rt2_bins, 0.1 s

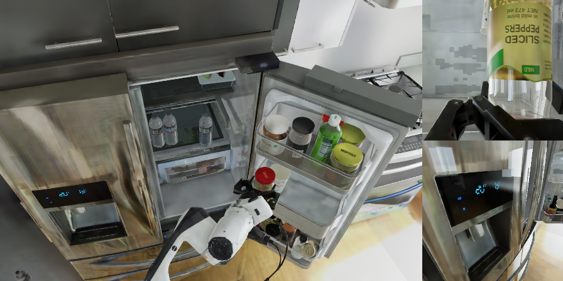R 348 -253 331, 73 -62 -30, 64 77 -2, 72. Camera -257 52 1235, 67 -13 -73, -20 -98 0

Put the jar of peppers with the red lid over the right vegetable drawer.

0 134 138 124 127 126 140 162
